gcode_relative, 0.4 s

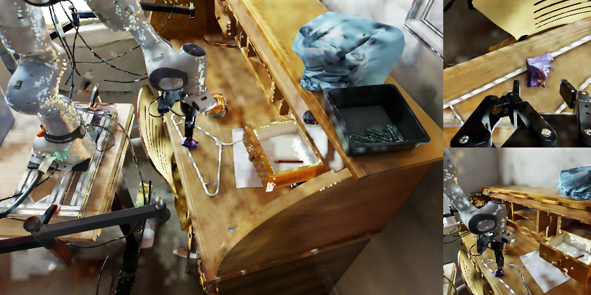R 400 77 76, -11 -5 -99, 0 100 -5, 55. Camera 552 -757 1001, -3 64 -77, 100 4 0

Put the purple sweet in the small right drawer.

G91 G1 X-4.3 Y-0.5 Z-28.9 A0.0 B0.3 C-0.7 S66.7
